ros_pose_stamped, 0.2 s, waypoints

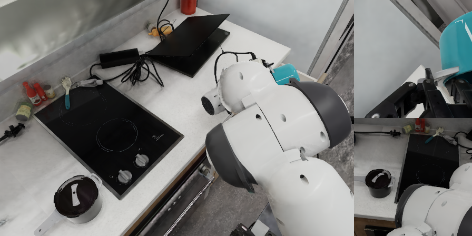R 446 -612 90, -17 -98 -10, -69 19 -70, 22. Camera 232 193 767, 39 -46 -80, -76 -65 0
pose: {position: {x: 0.4462, y: -0.6116, z: 0.0900}, orientation: {x: 0.225, y: -0.707, z: 0.594, w: 0.310}}
gripper: {position: 0.0218}

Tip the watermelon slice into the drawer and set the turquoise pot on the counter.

pose: {position: {x: 0.4409, y: -0.5758, z: 0.1106}, orientation: {x: 0.139, y: -0.769, z: 0.574, w: 0.246}}
gripper: {position: 0.0000}
